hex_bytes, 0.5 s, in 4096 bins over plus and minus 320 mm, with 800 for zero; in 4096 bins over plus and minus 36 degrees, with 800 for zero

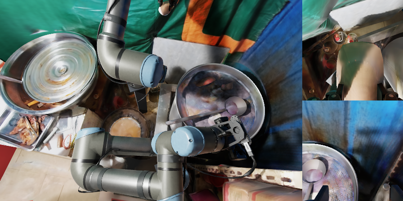R 333 572 76, 82 57 11, 20 -10 -98, 88. L 73 533 717, -2 100 -2, 88 1 -47, 47. Camera 1749, 0 93 36, 100 0 0

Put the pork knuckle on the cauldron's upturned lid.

80080080080080080000078F59665C7DB7C971AEC6
